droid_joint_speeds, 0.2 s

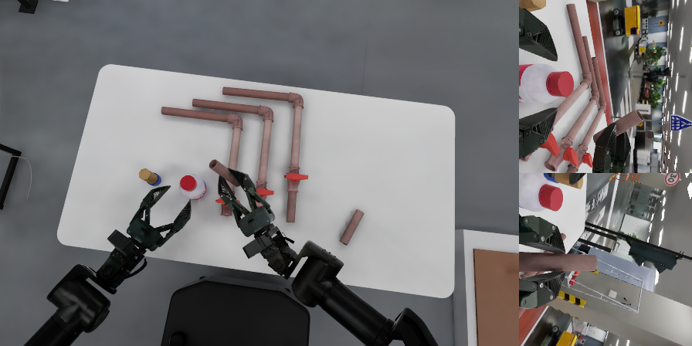R joints -36 -35 76 -93 -21 -14 -23, 508 62 178, 75 66 3, 62 -71 33, 25. L joints 19 45 -16 -113 32 -3 2, 451 188 112, 87 -42 -24, -44 -90 0, 68. Camera 358 -42 964, 20 3 -98, 14 -99 0

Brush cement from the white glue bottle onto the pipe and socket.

[0.00, 0.00, 0.00, 0.00, 0.00, 0.00, 0.00, 1.00, -0.24, -0.15, -0.13, 0.21, -0.07, 0.04, -0.06, 0.29]
